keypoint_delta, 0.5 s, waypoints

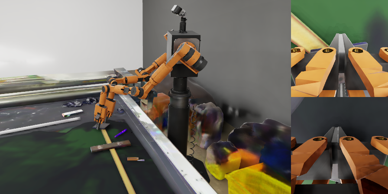R -313 867 1816, -25 97 5, 91 25 -34, 0. L -351 861 1703, -22 97 13, -91 -25 34, 0. Base. Camera 899, 0 34 94, 100 0 0

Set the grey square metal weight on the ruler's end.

R502494505496499492496500492 L497500493501500507500500507 B500500500
